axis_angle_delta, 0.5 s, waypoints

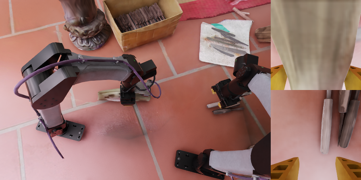R 285 -332 76, 4 -7 -100, -86 -50 0, 43. L 216 63 30, -4 5 -100, -96 -28 3, 66. Camera -5 -6 709, 35 5 -94, 24 -97 3

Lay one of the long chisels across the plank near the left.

right position: -0.6 -0.1 -0.6; rotation: 0.33 0.66 -0.68 2.3; gripper: 4.2
left position: 0.1 -0.4 1.6; rotation: -0.63 -0.61 -0.48 3.6; gripper: 2.6
